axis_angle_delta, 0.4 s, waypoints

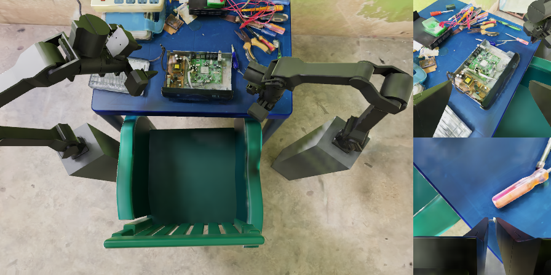R 142 -205 24, 0 -2 -100, 77 -63 1, 6. L 186 173 268, 38 -64 -67, -86 -51 -1, 86. Camera -176 10 897, 22 0 -98, -2 -100 -1

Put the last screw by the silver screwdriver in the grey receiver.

right position: 0.0 0.1 1.2; rotation: -0.38 0.92 -0.11 0.3; gripper: 0.1
left position: 0.0 0.0 0.0; rotation: -0.78 -0.62 0.10 0.1
